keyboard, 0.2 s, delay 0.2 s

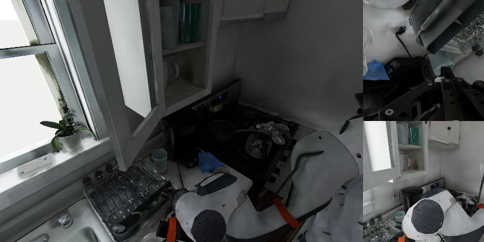R -29 598 394, -24 70 67, -93 -36 3, 0. Camera 855, 0 56 83, 100 0 0

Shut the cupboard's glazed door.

> a22 r8 s15 q4 j2
